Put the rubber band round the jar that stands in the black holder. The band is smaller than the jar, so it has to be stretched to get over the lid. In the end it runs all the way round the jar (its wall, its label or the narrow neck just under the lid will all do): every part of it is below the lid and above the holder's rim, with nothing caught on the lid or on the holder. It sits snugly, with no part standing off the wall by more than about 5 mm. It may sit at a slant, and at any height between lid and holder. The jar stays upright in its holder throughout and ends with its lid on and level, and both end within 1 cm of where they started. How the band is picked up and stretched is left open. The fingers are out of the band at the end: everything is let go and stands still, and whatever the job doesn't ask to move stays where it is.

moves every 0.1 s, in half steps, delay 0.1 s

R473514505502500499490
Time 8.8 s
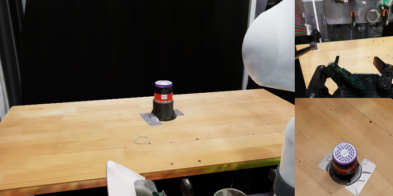C521 R591537429493599487401492491084e569439326

R447526512502500499490
R429536517503500497492
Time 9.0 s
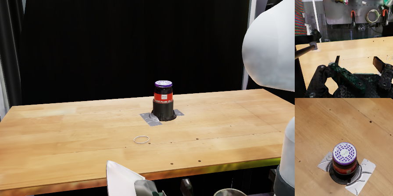C521 R590537429493599487401492491078e569439326

R414544520504502499488
R408546519506502500488
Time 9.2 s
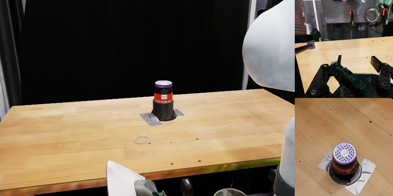C521 R585540431494599487401493490073e568439326

R407548518506502500490
R430536514506504500500
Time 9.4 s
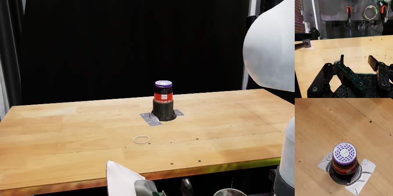C521 R581542432495599488401493489063e568439327

R430536514506504500490
R425538515506504500490
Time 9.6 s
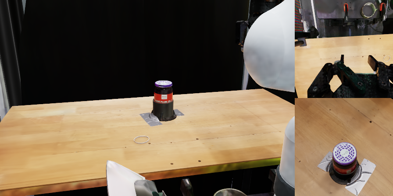C521 R574546433496599489401494489061e568438328

R414542517506504500492
R425536515506504500500
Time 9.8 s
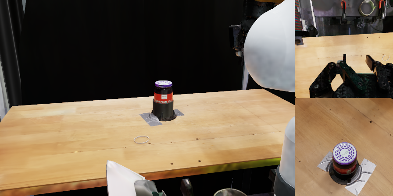C521 R569548434496599490401495489051e567438330

R424538516506504500489
R422540518506504500489
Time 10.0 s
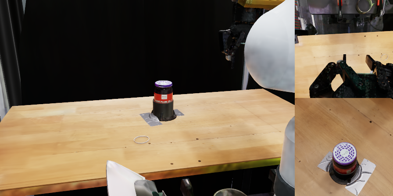C521 R563551435497600491401495488050e567438331

R414544517506504500491
R428538512
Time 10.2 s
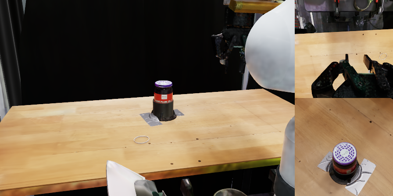C521 R558554437497600492401496488041e566438333

R427538514503504500489
R424540516504504502489
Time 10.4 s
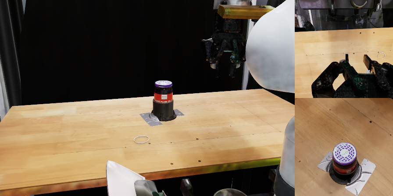C521 R552556438498600493401497488040e565438336

R414544520506504500489
R425536515
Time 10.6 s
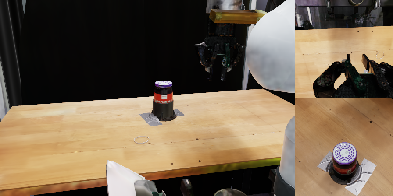C521 R547559439498600494401497488031e564438338

R424538513503504500489
R422538518503504500489
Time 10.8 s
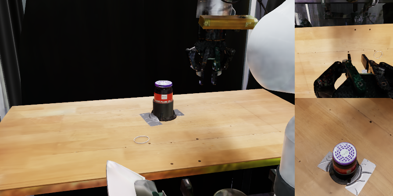C521 R542562440499600495401498487028e563438341

R413540523506504500492
R425534521
